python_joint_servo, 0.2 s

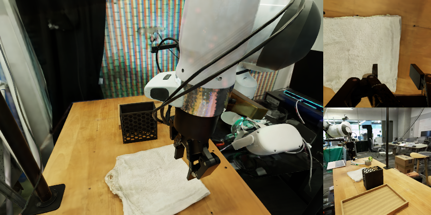R joints 26 16 23 -109 -14 120 41, 419 427 143, 3 -12 -99, -25 96 -12, 50. Camera 516 678 434, -15 -87 -48, -99 17 0
arm.servo_j([0.457, 0.275, 0.407, -1.897, -0.247, 2.086, 0.719])
arm.gripper.move(0.050)

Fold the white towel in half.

arm.servo_j([0.494, 0.365, 0.399, -1.776, -0.294, 2.022, 0.761])
